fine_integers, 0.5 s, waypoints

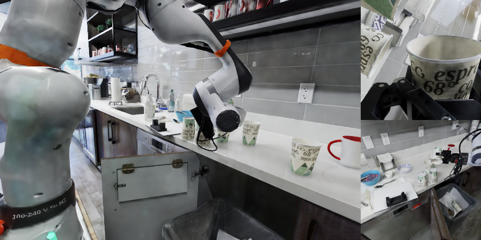R 665 84 196, 71 70 0, -36 36 86, 75. Camera 4 -441 297, 63 75 -21, 77 -64 3
66518,8362,19621,2290,17437,13903,7474

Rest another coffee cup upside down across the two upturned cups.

64961,16806,20356,-5201,14986,7329,7431
